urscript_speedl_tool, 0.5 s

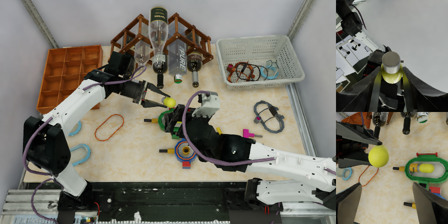R 6 687 367, -31 29 91, 86 48 15, 74. L -38 699 431, 90 43 -10, 34 -52 79, 31. Camera 957, -3 87 48, 100 4 0

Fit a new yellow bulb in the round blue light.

speedl(in_tool([-0.019, -0.012, 0.002, -0.04, 0.07, -0.01]), a=5) # right
rq_move(39) # right
speedl(in_tool([0.000, 0.000, 0.000, 0.00, 0.00, 0.00]), a=5) # left
rq_move(255) # left
